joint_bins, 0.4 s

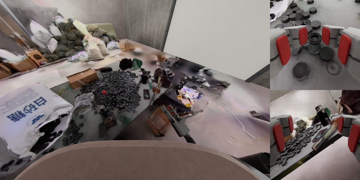R joints -100 88 -132 13 18 93 -155, 456 -307 132, 92 39 10, 38 -76 -53, 106. L joints -14 -63 138 -112 -67 -76 61, 150 504 47, 79 28 -55, 26 -96 -12, 31. Torso joints 94. Base. Camera 76 1 823, 66 1 -75, 0 -100 -1

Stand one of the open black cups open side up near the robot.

128 128 128 128 128 128 128 255 88 116 161 95 96 138 196 75 128 128 128 128
